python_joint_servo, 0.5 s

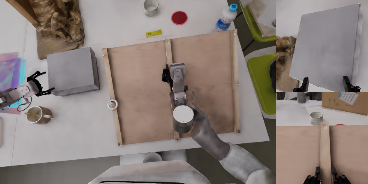R joints -5 29 -37 -125 36 29 -53, 439 -135 156, 92 0 -40, 0 -100 -1, 20. L joints -34 94 58 -93 -28 -15 -35, 443 413 164, 55 -45 -70, -83 -24 -50, 69. Camera 157 -32 851, 26 7 -96, -10 -99 -9
right.servo_j([-0.081, 0.503, -0.651, -2.185, 0.623, 0.513, -0.930])
right.gripper.move(0.020)
left.servo_j([-0.601, 1.636, 1.007, -1.626, -0.491, -0.260, -0.617])
left.gripper.move(0.069)

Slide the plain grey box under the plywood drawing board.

right.gripper.move(0.000)
left.servo_j([-0.670, 1.485, 0.930, -1.355, -0.331, -0.317, -0.757])
left.gripper.move(0.070)
